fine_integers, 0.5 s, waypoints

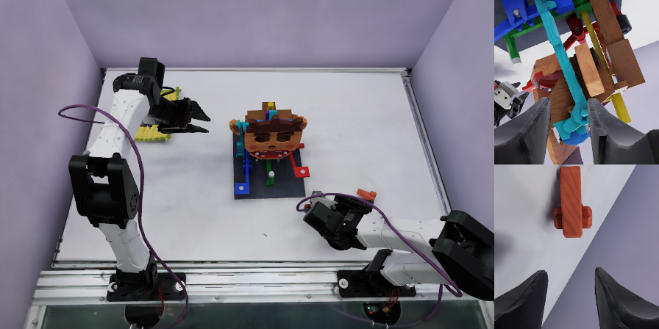R 196 -298 51, 72 -46 -53, 52 -16 84, 34. L 387 156 194, 21 -50 -84, 94 -13 31, 29. Camera -164 54 954, 49 -2 -87, -2 -100 1
19588,-29841,5122,18183,11781,5032,3412,38737,15555,19414,20142,16136,-2114,2882

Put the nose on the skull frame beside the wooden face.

21495,-30062,4293,17854,12206,5310,3448,38744,15554,19380,20159,16088,-2161,2878
